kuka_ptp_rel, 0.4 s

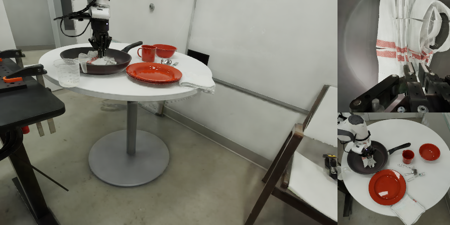R joints 13 31 -7 -133 12 163 69, 508 35 55, 0 0 -100, 96 29 0, 11. Camera 26 -760 307, 69 51 -51, 65 -75 13

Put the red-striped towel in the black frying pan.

PTP_REL {A1 0.23, A2 0.10, A3 -0.15, A4 0.11, A5 -0.12, A6 -0.10, A7 0.21}
GRIP(5.4)
